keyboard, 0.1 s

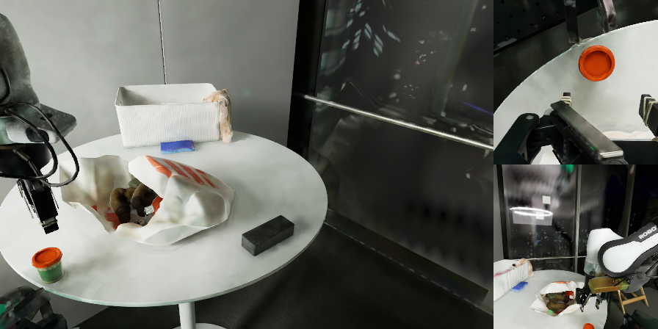R -355 378 499, 0 100 6, -67 -4 74, 71. Camera 516, 1 46 89, 100 -3 0

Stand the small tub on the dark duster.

> a1 x1
